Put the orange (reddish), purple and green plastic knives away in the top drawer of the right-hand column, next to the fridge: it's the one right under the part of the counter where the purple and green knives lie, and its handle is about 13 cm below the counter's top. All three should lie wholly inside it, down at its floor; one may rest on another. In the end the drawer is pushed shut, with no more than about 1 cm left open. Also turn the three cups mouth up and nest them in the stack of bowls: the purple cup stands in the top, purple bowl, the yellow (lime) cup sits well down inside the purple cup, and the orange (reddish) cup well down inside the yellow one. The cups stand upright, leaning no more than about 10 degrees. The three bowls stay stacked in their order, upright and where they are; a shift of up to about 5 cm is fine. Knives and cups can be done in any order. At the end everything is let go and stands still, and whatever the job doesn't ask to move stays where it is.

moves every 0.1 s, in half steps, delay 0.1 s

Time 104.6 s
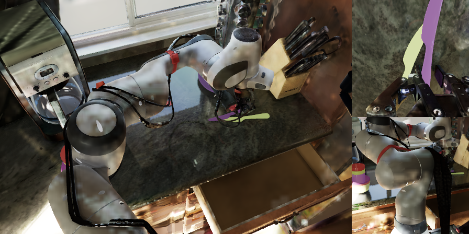C553 R556699407515599505463501593030e456622324

R499508502
R499508502
R499508502
R502506501
R502504501
R502504501
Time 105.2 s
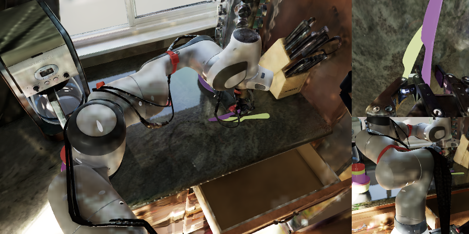C553 R556700407515599505463501593030e456622324

R502504501
R500504500
R500504500500500500470
R500504500500500500470
R501504498499500502473
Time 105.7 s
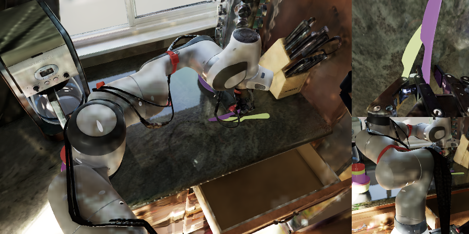C553 R556700408515599506463500593022e456622324

R501504494499500502483
R501504494499500502483
R501504494499500502483
R501490494
R501478494
R501456494
R501434494
R498436495
R494446493
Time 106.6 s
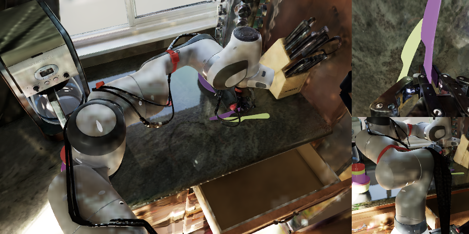C553 R557697408516598507463500593017e456622324

R489460491
R487470490496500505490
R487472490496500505490
R487472490496500505490
R487474494
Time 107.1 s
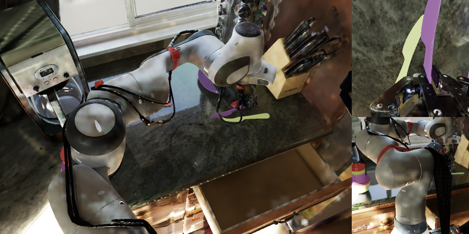C553 R557695408516599506463500593017e456621324

R488480497
R492488498
R496498498
hold
R501506498
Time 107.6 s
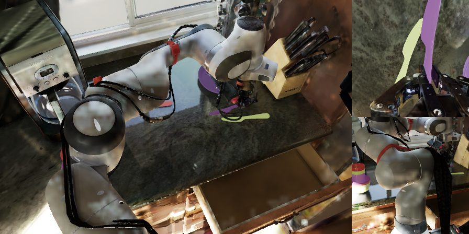C553 R555691407514599506463500593017e457618324

R501506498
R503506499
R503506499
R503506499
R503506499
R505504498
R505502498
R505502498
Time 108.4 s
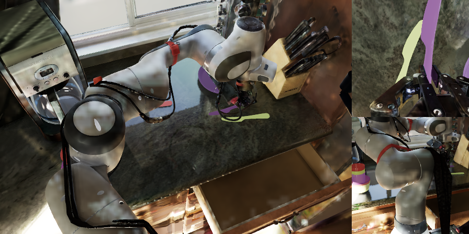C553 R555692407513599505463500593017e457618324

R504500500
R504500500
R504500500
hold
R504498502
R503498503
R501496503
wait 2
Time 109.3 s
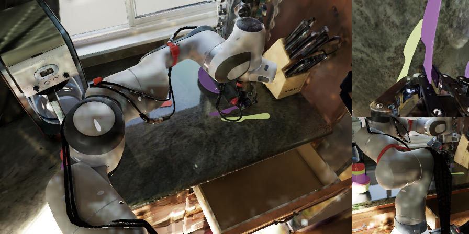C553 R556692407514599505463500593017e456618324

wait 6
R499502482502498501490
R500502467501496503490
R499502440503492503490
R497502420506488507490
R494500407507486508490
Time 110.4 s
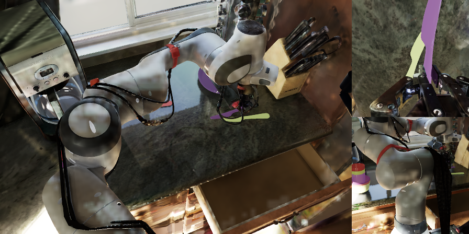C553 R556692402515599505463501593017e454618322

R490500401508486510490
R487500399510484511490
R481500401511484514490
R482498424511486514490
R481498425511486514490
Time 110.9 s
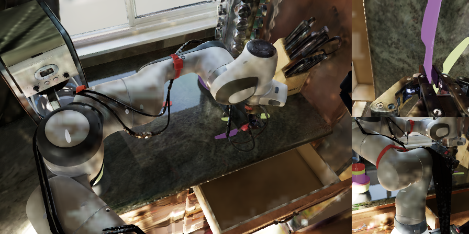C553 R557692384512599506457500590017e447616317

R482498424511486514490
R482498415511484514490
R481498432512486512490
R480500429512486512490
R481500427513486515490
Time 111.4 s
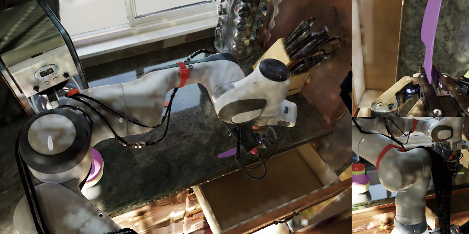C553 R557692368508599509452496588017e443611313

R482500419513486515490
R483500435512488512490
R481500432513486515490
R480500429513486515490
R479500420513484515490
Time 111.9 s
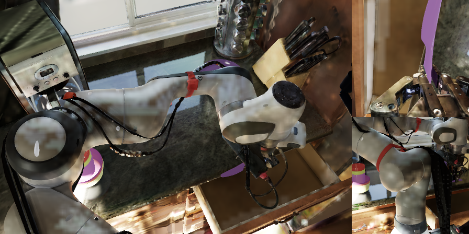C553 R557692353504599511448492585017e441607310

R478500437511486514490
R476502436513484515490
R475504434513482515490
R476506427513482515490
R476524443514476513490
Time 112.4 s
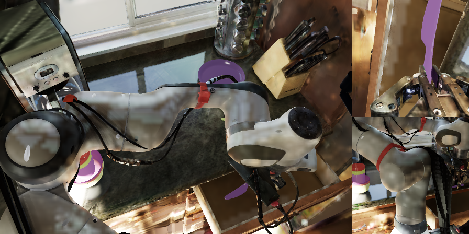C553 R557693337499599514442488581017e441603308

R473540459515468511490
R471560502515460507490
R473576534514456504490
R481572546511462501490
R488576554514462498490e531502528
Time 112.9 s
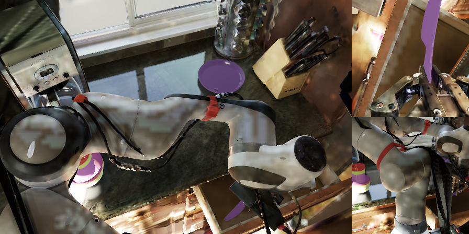C553 R552701331493598518429483568017e443600308

R495578559519462498490
R500564553519468498490
R503570546525466498490
R506574545533464500490
R504584544542462499490
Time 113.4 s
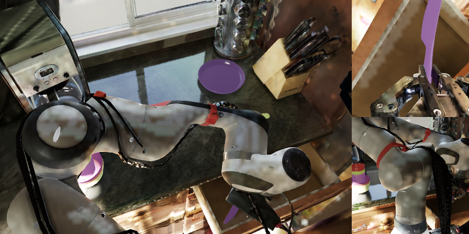C553 R550714338491596525416479550017e447604312

R503588541545462503490
R500584539542466504490
R501576540538472504490
R503550537528480502490
R504544530511490501490
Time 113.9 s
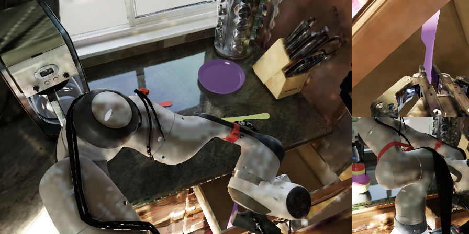C553 R550730341484589542408471527017e458608322

R502540525499498497490
R501536522
R504540515486506496490
R507538508480512495490
R508536506477514494490
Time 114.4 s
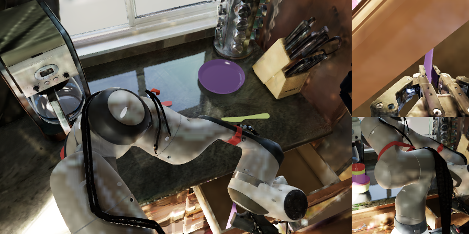C553 R550736342483590541408471527017e461611324

R505532504476510495490
R502530501476508495490
R505530498478508496490
R506530496478510496490
R506528496479510497490
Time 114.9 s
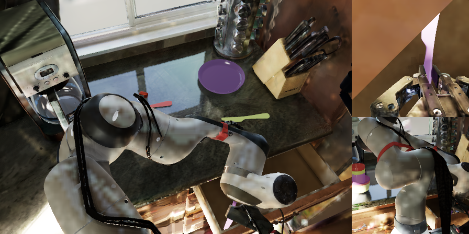C553 R551740342489595530410477538017e457614323

R504522500484506497490
R504516502490502498490
R503512503494500499490
R504510502
R501510503
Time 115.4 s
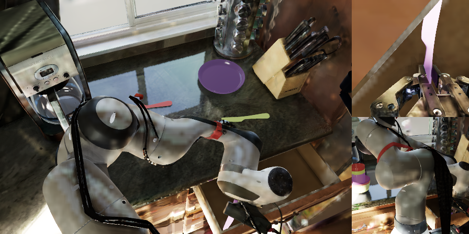C553 R551742342491597524411481542017e456616323

R501510503
R500508504
R503506503
R504504502
R504502500
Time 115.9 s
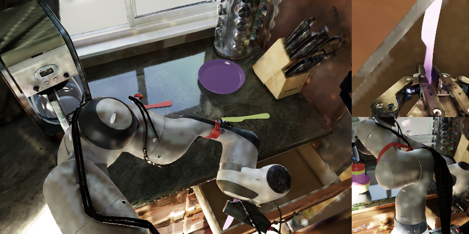C553 R551743342491597522411482542017e456617323

hold
hold
hold
R496498500
R496498500
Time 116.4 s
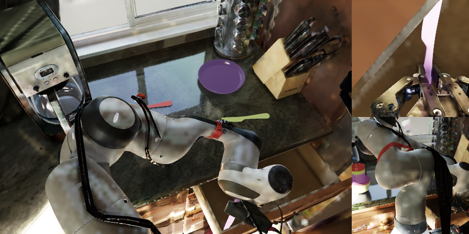C553 R552744342491597522411482543017e457617323

R496498500
R496498500
R496498500
R496498500
R497498501
R497498501
R497498501
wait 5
R498498499500500500514
R498498499500500500513
R498498499500500500513
R498496499500500500505
R501492498501496498500
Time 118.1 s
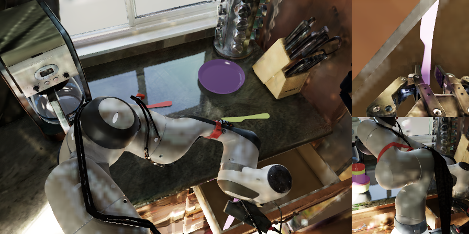C553 R551744342490597522411482542030e456617323

R502488496502490496500
R504472491504478495500
R505456485505468494500
R505428480504474495500
R501408474503482497500
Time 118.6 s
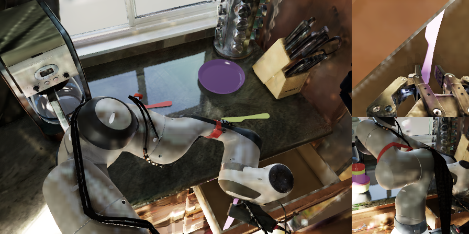C553 R553741341492597522406485532030e455616322

R495380472499502502500
R490360469497520505500
R483346475496536509500
R476342480493546510500
R472350498493552510500
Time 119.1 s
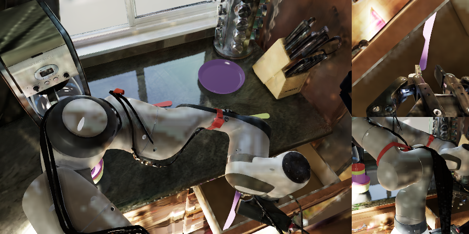C553 R555718334494598518408488536030e449606316

R474360514491554509500
R481394546491552505500
R491424573493548501500
R498450581494542499500
R508464594495538497500
